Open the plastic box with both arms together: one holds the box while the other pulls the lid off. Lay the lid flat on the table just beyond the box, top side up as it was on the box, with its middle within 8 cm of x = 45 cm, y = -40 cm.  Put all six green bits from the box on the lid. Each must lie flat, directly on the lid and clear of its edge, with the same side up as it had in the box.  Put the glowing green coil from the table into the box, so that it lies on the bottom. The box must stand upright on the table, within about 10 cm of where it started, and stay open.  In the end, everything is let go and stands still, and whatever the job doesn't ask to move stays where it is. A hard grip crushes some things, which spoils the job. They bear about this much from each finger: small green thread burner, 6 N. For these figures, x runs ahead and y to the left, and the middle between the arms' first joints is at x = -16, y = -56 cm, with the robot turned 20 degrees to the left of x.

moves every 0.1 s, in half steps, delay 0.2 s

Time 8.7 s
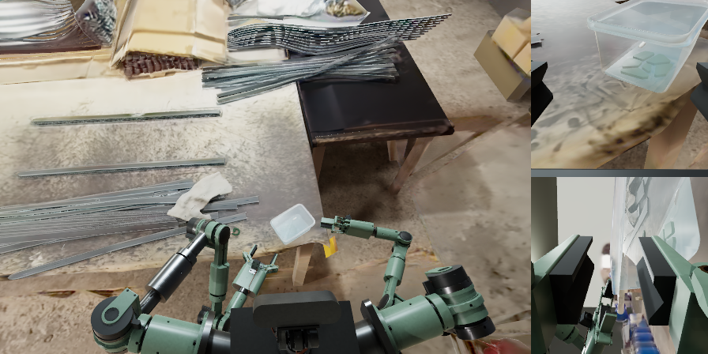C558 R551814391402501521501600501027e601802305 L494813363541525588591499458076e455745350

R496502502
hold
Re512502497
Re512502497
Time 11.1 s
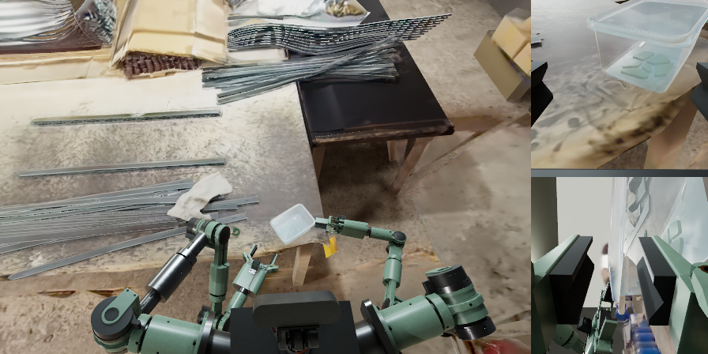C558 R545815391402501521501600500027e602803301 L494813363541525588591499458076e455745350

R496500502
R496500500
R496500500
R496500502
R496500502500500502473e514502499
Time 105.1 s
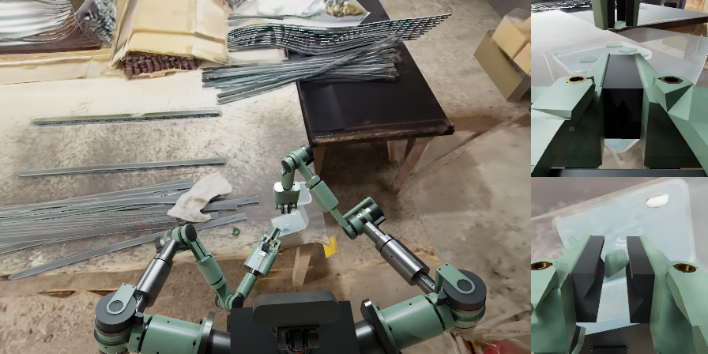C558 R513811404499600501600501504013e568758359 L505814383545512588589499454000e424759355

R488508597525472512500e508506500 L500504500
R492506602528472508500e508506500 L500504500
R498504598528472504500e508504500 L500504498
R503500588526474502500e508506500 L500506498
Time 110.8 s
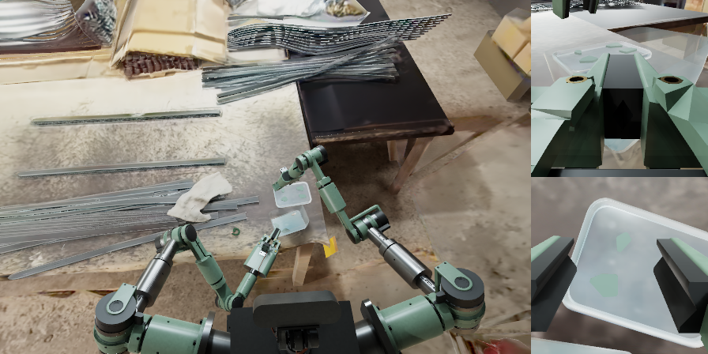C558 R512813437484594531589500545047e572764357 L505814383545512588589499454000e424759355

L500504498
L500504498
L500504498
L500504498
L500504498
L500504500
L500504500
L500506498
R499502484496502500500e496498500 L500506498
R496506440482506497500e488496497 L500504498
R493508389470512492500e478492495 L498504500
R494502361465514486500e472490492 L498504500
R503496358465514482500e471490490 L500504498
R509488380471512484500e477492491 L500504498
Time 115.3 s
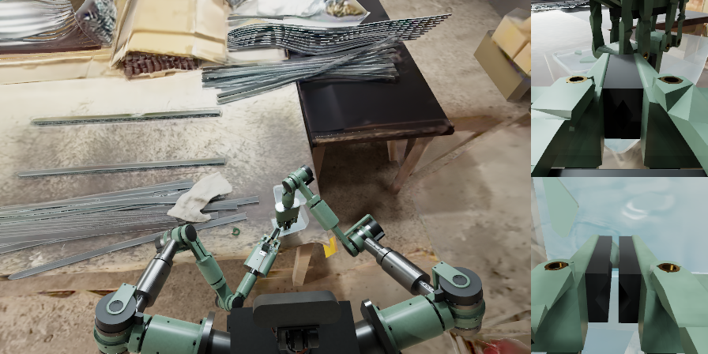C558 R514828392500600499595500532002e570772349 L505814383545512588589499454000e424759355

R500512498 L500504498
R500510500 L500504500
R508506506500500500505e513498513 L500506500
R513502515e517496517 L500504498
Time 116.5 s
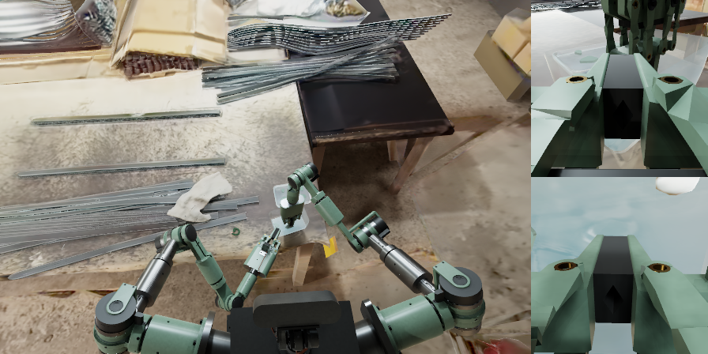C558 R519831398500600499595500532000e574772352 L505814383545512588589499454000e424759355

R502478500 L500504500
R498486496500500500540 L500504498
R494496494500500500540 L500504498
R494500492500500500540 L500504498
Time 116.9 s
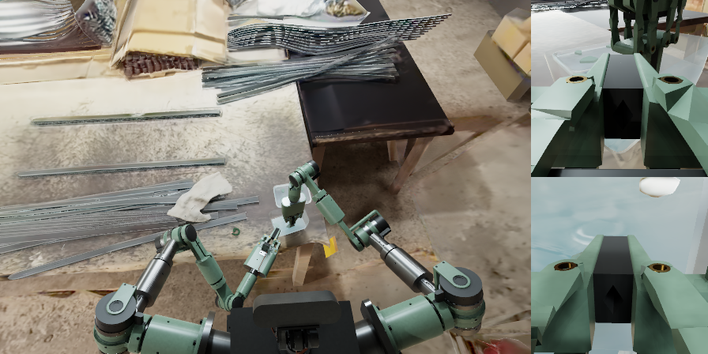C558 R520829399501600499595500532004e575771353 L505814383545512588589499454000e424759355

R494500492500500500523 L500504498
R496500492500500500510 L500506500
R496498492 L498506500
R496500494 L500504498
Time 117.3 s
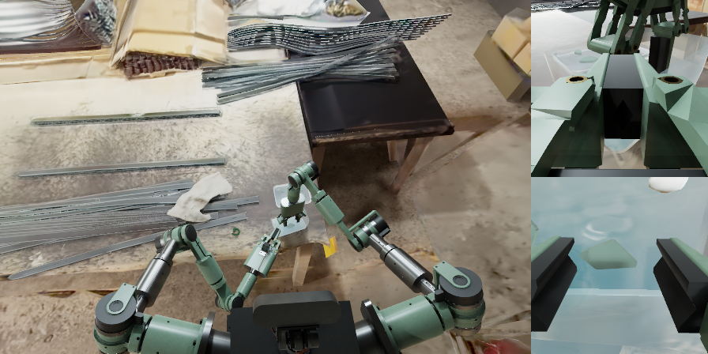C558 R519828397500600499595500532048e574771352 L505814383545512588589499454000e424759355

R496500494 L500504498
L500504498
R500502500 L500504500
R500504500 L500504500
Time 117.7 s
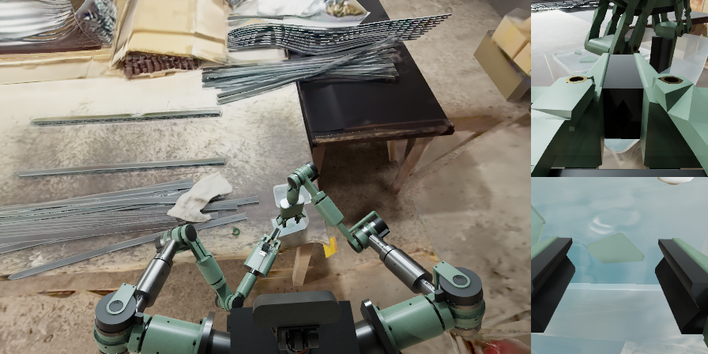C558 R518828396500600499595500532049e574772352 L505814383545512588589499454000e424759355

R500504500 L500504498
R500506500 L500506498
R500506500 L500506500
R500506500 L500504500
R500506498 L500504498
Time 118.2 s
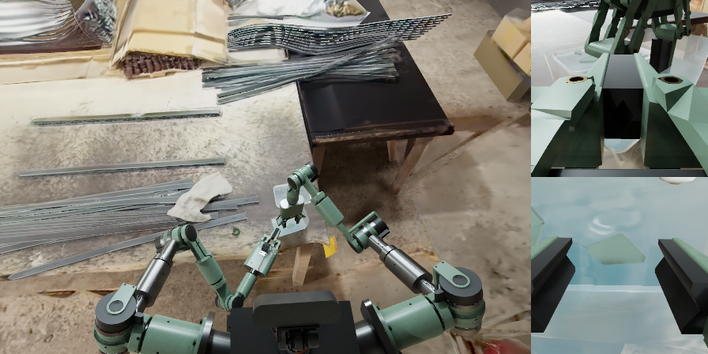C558 R518829396500600499595500532049e574772352 L505814383545512588589499454000e424759355

R500504500 L500504498
R500504500 L498504500
R500504500 L498504500
R500506500 L500504498
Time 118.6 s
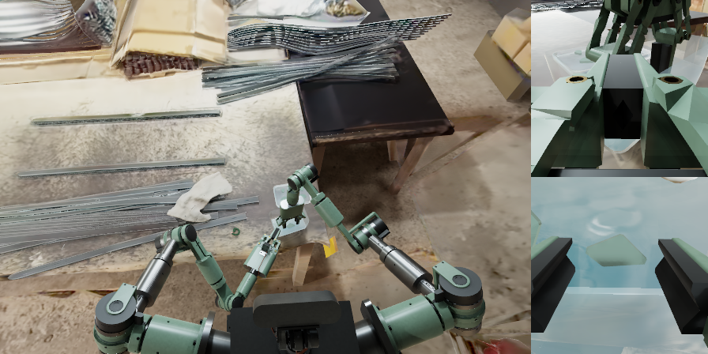C558 R518830396500600499595500532049e574772351 L505814383545512588589499454000e424759355

R500504500 L500506498
L500506498
L500504498
L500504498
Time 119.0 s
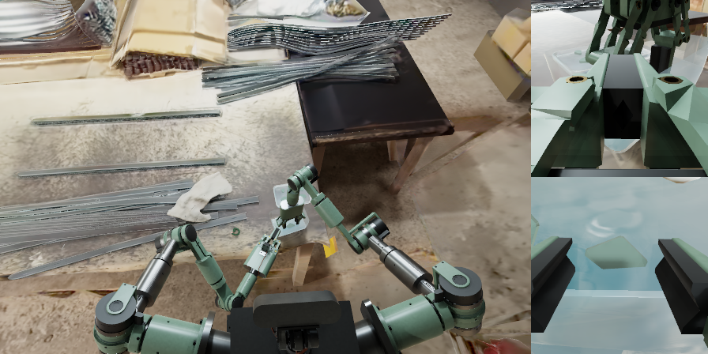C558 R518831396500600499595500532049e574773351 L505814383545512588589499454000e424759355

L500504498
L500504500
L500504500
L500504498
L500506498
L500504500
L500504500
L500506498
L500504498
L500504500
R500502500 L500504500
L498506498
R500508500 L500506498
R500516500 L500504500
R500512498500500498495 L500504500
R500504498500500500495 L500504498
R500500500500500500495 L500504498
R500500500500500500490 L500504500
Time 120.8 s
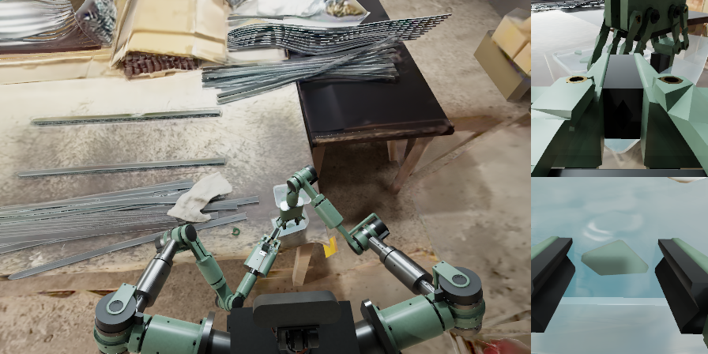C558 R519833396501600499595499532047e574773351 L505814383545512588589499454000e424759355

R498500500500500500490 L500504498
R498502500500500500490 L500506498
R500506496498500500490 L500506500
R500500498500500500495 L500504498
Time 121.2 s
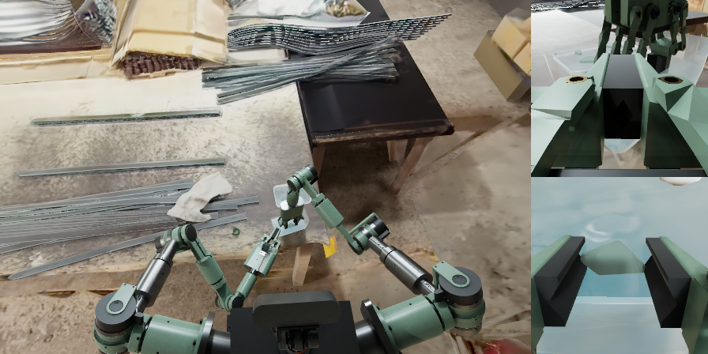C558 R519832397501600499595499532035e574773351 L505814383545512588589499454000e424759355

R500502498500500500495 L500504498
R500492498500500500495 L500504500
R498482498500500500505 L500504498
R500476500 L500504498
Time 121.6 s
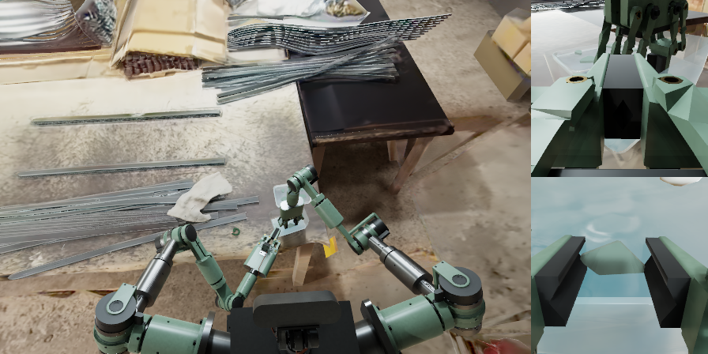C558 R519832396501600499595499532035e574773351 L505814383545512588589499454000e424759355

R498472502 L500504500
R498472500 L498504500
R500482500 L500506498
R498484506 L500504498
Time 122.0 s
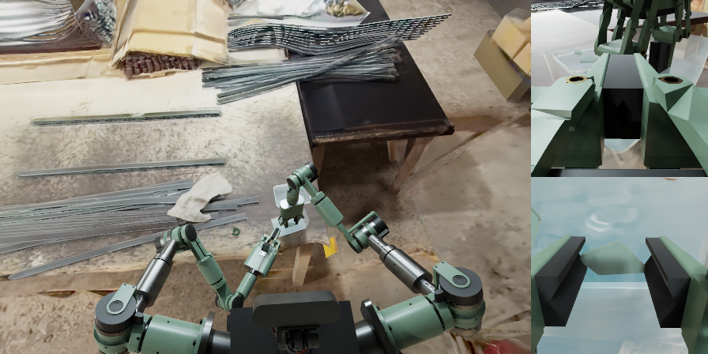C558 R519828396501600499595499532035e574771352 L505814383545512588589499454000e424759355

R495480512 L500504498
R493476514 L500506500
R495476514 L500504500
R495476514 L500504498
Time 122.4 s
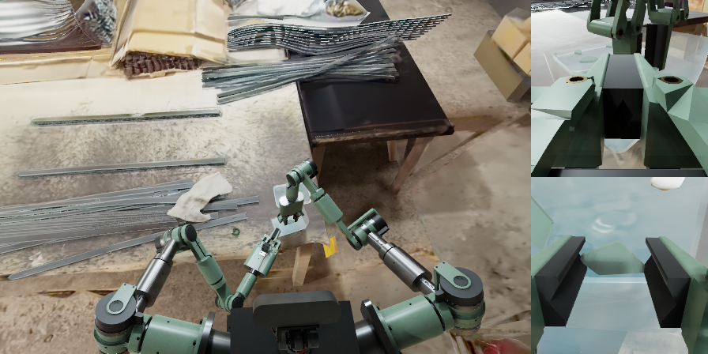C558 R518823397501600499595499532035e573769354 L505814383545512588589499454000e424759355

R495484510 L500504498
R495484510 L500504498
R495478512 L500506500
R495476514 L500504500
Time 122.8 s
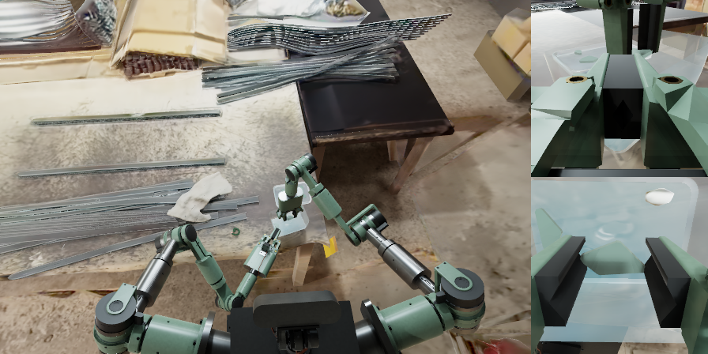C558 R517819400501600499595499532035e571765356 L505814383545512588589499454000e424759355

R495476514 L500504498
R495474514 L500506498
R496484508 L500504498
R498494502 L500504500
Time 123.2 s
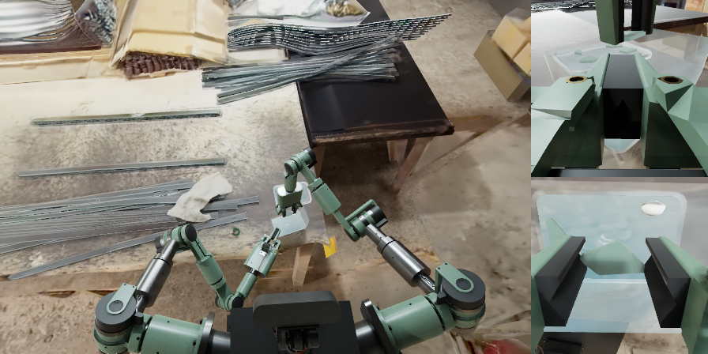C558 R516814403501600499595499532035e570761358 L505814383545512588589499454000e424759355

L500506500
L500504498
L500504498
L500506500
L498504500
L498504498
L500504498
L500504500
L500504500
L500504498
L500504498
L500504500
R503502518502498502500e506498504 L500506500
R510506565509492509500e517498509 L500506498
R521510614519486513500e529500516 L500504498
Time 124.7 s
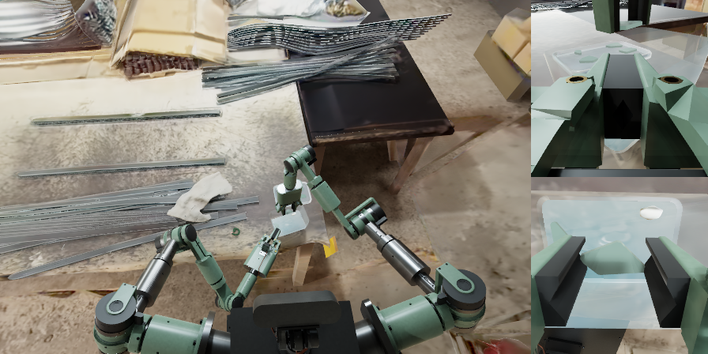C558 R516812404501600499594499533035e570759360 L505814383545512588589499454000e424759355

R534510634525486512500e535498518 L500504498
R541506623524488507500e533498516 L500506498
R531502582516492503500e521498511 L500504500
R514500533506498500500e508498504 L500504500
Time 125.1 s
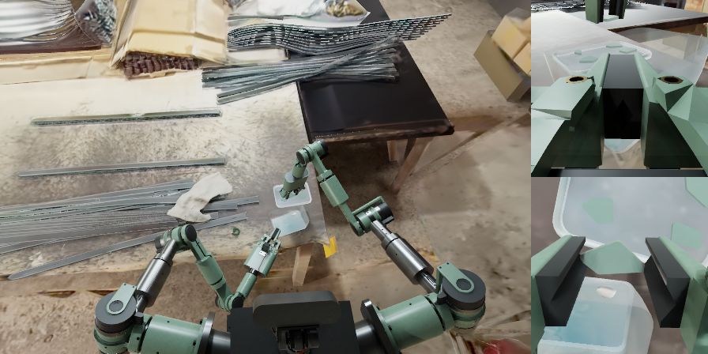C558 R521814427492599514590501543035e575759362 L505814383545512588589499454000e424759355

R504500506 L500506498
R500498500 L500504498
L500504498
L500504500
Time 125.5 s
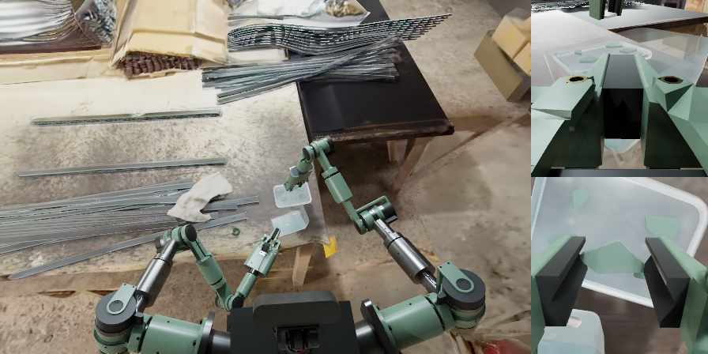C558 R524814435491598518589500545035e577759364 L505814383545512588589499454000e424759355

L500504500
L500506498
L500504498
L500504498
L500506500
L500504500
L498504498
L498506498
L500504500
R500512500 L500504498
R498524500 L500504498
R498530498 L500504500
R498528498 L500506500
R500522498 L500504498
R500524498 L500504498
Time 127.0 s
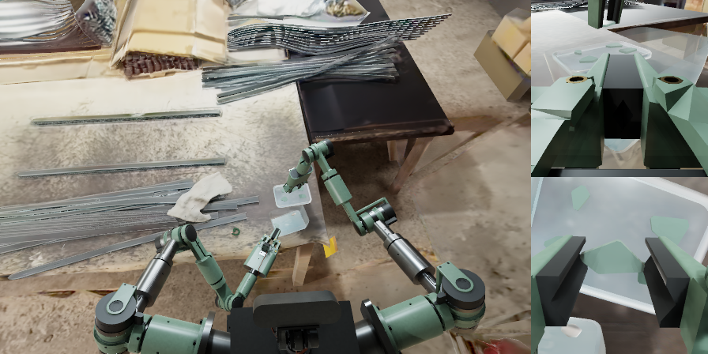C558 R523818435491598518589500545035e577761363 L505814383545512588589499454000e424759355

R498528500 L500506498
R498528498 L500504500
R498526498 L500504500
R498524498 L500506498
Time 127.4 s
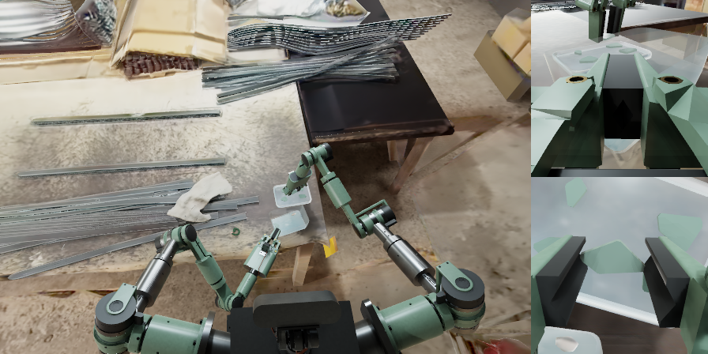C558 R523823435491598518589500545035e577762361 L505814383545512588589499454000e424759355

R500516500 L500504498
R502512500 L500504498
R500510500e493506492 L500506498
R500508500e493506492 L500504500
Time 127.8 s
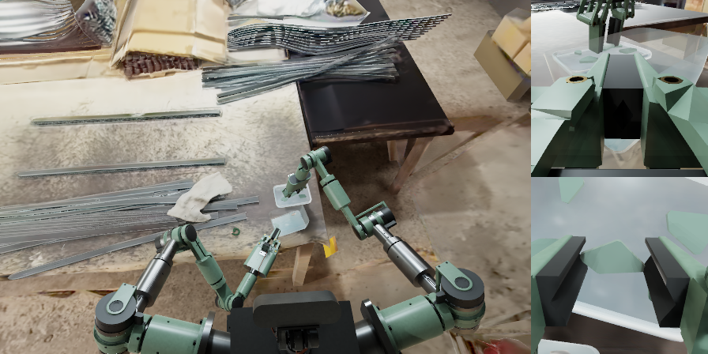C558 R523828434491598518589500545035e577764360 L505814383545512588589499454000e424759355

R500504498500500502514 L500504500
R500502500500498500510 L500504498
R500502500500500500508 L500506498
L498504500
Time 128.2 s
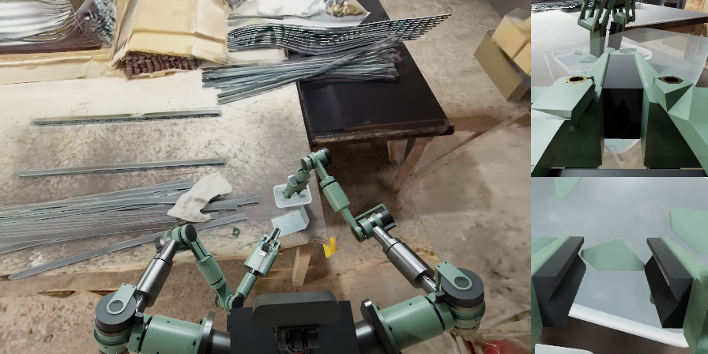C558 R523830434491598518589500545040e577765359 L505814383545512588589499454000e424759355

L500504498
L500506498
R500488500 L500504500
R500478500 L500504500
R498476496 L500506498
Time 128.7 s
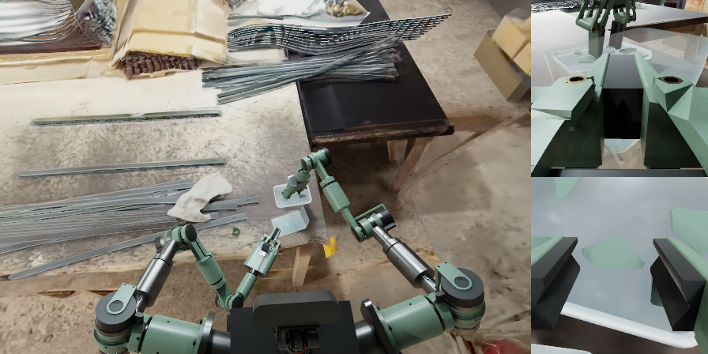C558 R523829434491598518589500545044e577765359 L505814383545512588589499454000e424759355

R498474494 L500504498
R498472494 L500504498
R496474494 L500504500
R496480494 L498504500
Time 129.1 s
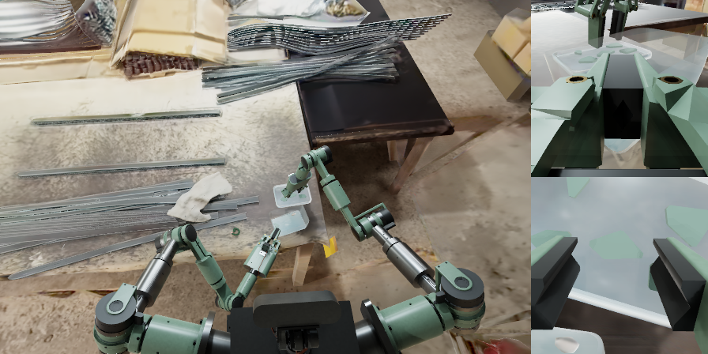C558 R523824433491598518589500545044e576764360 L505814383545512588589499454000e424759355

R498480494500500500505 L498506498
R498476494500500500505 L500506498
R496474494500500500505 L500504498
R496472494 L500504498
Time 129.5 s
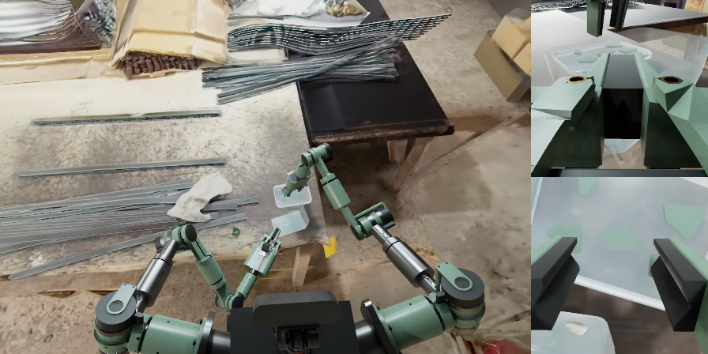C558 R522819432491598518589500545045e576763360 L505814383545512588589499454000e424759355

R498480494 L500506500
R498492498 L500504500
L500504498
L500506498
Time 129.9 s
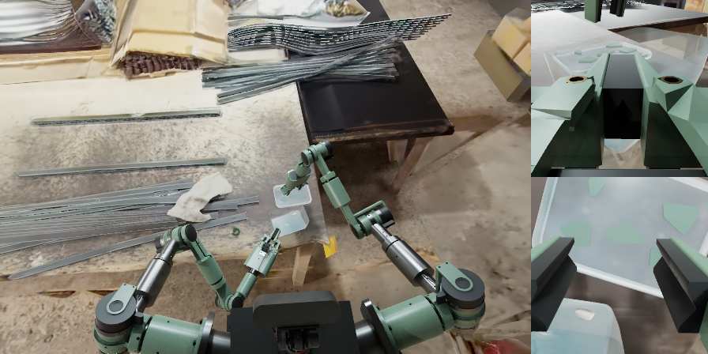C558 R522814431491598518589500545047e575762361 L505814383545512588589499454000e424759355

L500504500
L500504500
L500506498
L500504498
L498504500
L498506498
L500504498
L500504498
L500504500
L500504500
R496500492498494498500e498500500 L500504498
R486500473496478496500e492498498 L500504498
R471498448494458492500e486498495 L500506500
R462496428493442488500e480494495 L500506500
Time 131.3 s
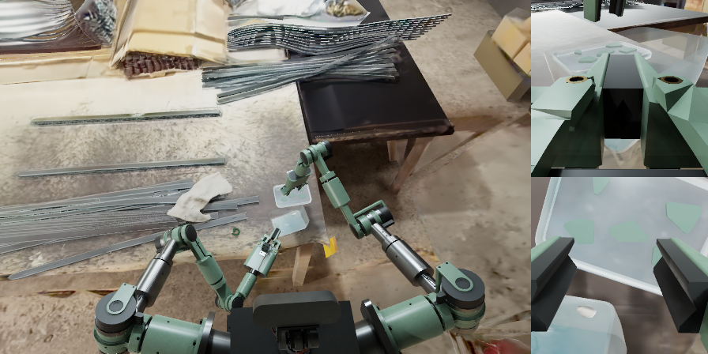C558 R521814429491598517587500549047e574761361 L505814383545512588589499454000e424759355

R461494417491432487500e476492495 L500504498
R465494412489430487500e476492493 L500504498
R471494414489432487500e476492493 L500504498
R479494425491440489500e478494493 L500504500
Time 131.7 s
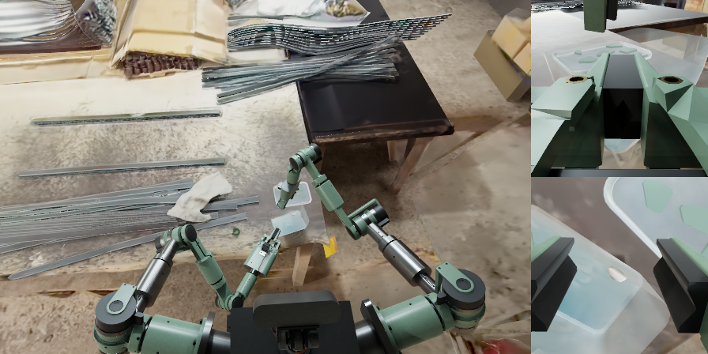C558 R514814413495600507555497583047e571760359 L505814383545512588589499454000e424759355

R487496443493454492500e484496493 L500506500
R494496466494472496500e490496497 L500506498
R497498488498490500500e496498500 L500504498
L500504498
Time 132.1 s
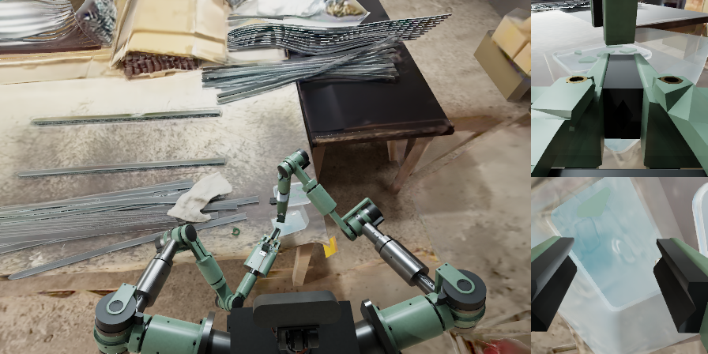C558 R510813398501600499518500598047e567759358 L505814383545512588589499454000e424759355

L498504500
L498504500
L500504498
L500504498
L500504500
L500506500
L500506498
L500504498
L500504498
L500504498
L500504500
L500506500
R500512498500500500495 L500504498
R498524498500500498495 L500504498
R498528496500500498495 L500504500
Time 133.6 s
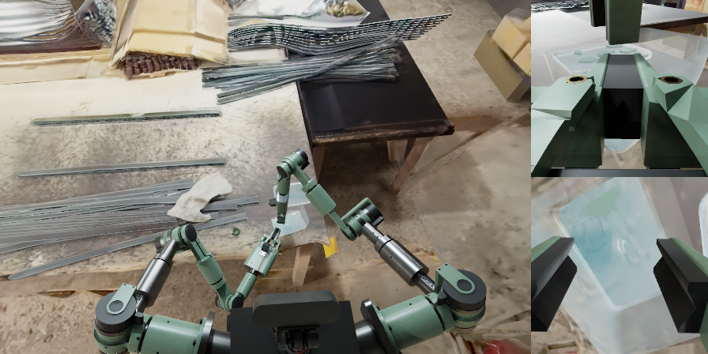C558 R509813398501600499515501599047e566759358 L505814383545512588589499454000e424759355

R498526496500500500490 L498504500
R498522498500500500490 L500506498
R498522498500500500490 L500504498
R498526496500500500490 L500504500
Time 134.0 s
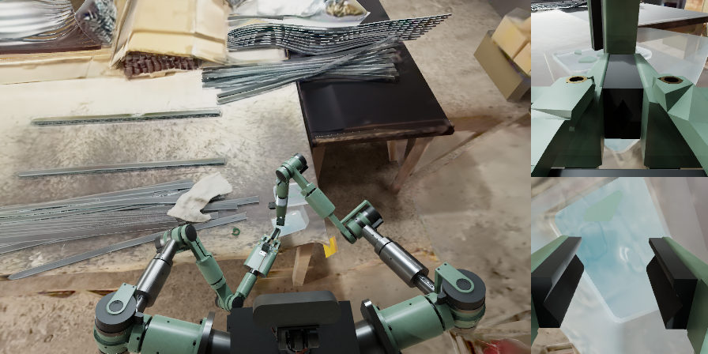C558 R509818397501600499515501599035e567762356 L505814383545512588589499454000e424759355

R498528496500500500490 L500506500
R498528496500500500490 L500504498
R500522498498500500490 L500504498
R500518498498500500491 L498506500
